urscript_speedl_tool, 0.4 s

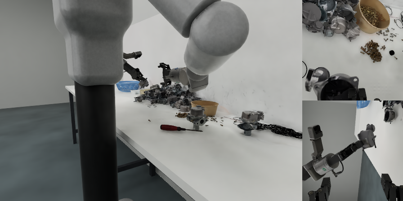R 49 49 876, -37 5 93, 15 99 0, 72. L -41 88 1046, 79 59 -13, 26 -53 -80, 5. Camera 259, 0 19 98, 100 0 0

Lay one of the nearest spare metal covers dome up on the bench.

speedl(in_tool([-0.017, -0.035, 0.088, 0.40, 0.05, 0.43]), a=5) # right
rq_move(1) # right
speedl(in_tool([-0.007, 0.124, -0.017, -0.63, 0.30, 0.03]), a=5) # left
rq_move(255) # left
